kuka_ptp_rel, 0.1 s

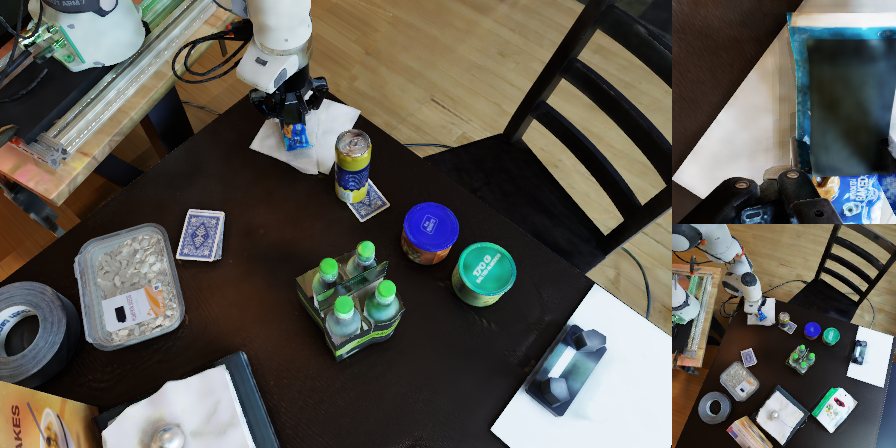R joints 19 26 -3 -153 33 178 30, 370 53 28, -2 0 -100, 72 70 -1, 36. Camera 743 -429 774, -23 40 -89, 87 50 0

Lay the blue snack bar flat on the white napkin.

PTP_REL {A1 -0.21, A2 0.16, A3 0.17, A4 0.06, A5 -0.09, A6 0.13, A7 0.02}
GRIP(35.5)
